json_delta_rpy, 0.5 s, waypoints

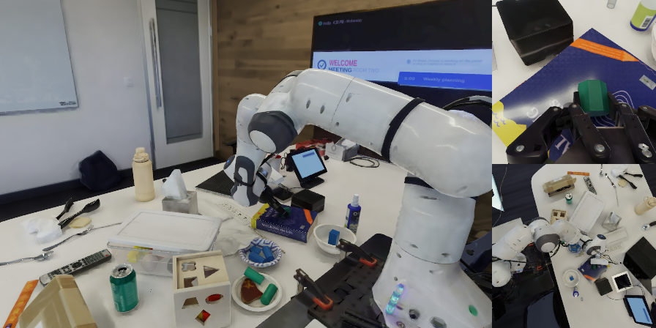R 565 -279 67, -29 -65 -70, -91 41 1, 38. Camera -98 565 661, 69 -64 -34, -67 -74 2

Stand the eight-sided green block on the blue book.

{"arm": {"position": {"x": -0.8, "y": 0.6, "z": 28.5}, "rotation": {"roll": -2.1, "pitch": -6.3, "yaw": -6.1}, "grip": 0.00}}
